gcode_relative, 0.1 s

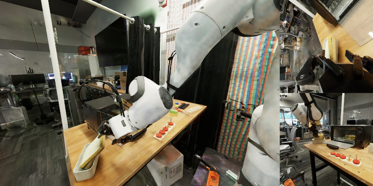R 481 320 119, 71 29 -64, -33 -66 -67, 65. Camera 91 458 421, 72 -65 -24, -68 -73 -4

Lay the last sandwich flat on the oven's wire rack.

G91 G1 X1.5 Y0.5 Z-1.3 A0.0 B0.0 C0.0 S56.7
